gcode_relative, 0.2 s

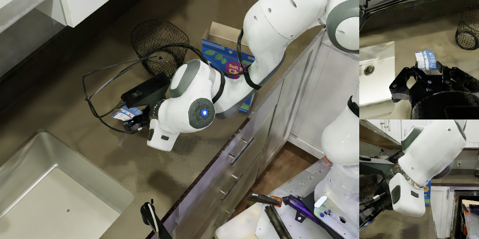R 475 379 86, 69 15 -71, 13 -99 -9, 63. Camera -263 732 1202, 48 -33 -81, -56 -83 0

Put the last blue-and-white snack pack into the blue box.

G91 G1 X-4.3 Y-4.1 Z23.7 A0.5 B2.6 C-3.7 S26.7
